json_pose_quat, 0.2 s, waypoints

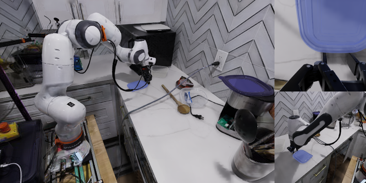R 604 260 14, 19 -1 -98, -4 100 -1, 42. Camera 112 -558 582, 36 74 -57, 90 -44 -1
{"arm": {"position": [0.604, 0.260, 0.014], "rotation": [0.095, -0.022, 0.995, -0.005], "gripper": 0.042}}

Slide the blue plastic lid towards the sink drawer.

{"arm": {"position": [0.566, 0.262, 0.016], "rotation": [0.105, -0.065, 0.992, 0.007]}}
